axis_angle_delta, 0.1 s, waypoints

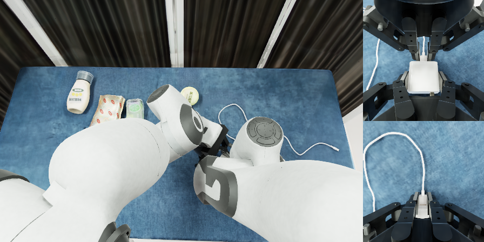R 426 -193 32, -1 0 -100, -85 52 1, 13. L 450 -153 26, -34 -56 -76, -85 52 0, 47. Camera 245 -43 843, 39 2 -92, 0 -100 -2

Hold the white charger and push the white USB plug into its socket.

right position: -0.1 -0.1 0.0; rotation: 0.05 -0.28 -0.96 0.7; gripper: 0.0
left position: 0.1 0.0 0.0; rotation: -0.76 0.46 -0.45 0.3; gripper: 0.7
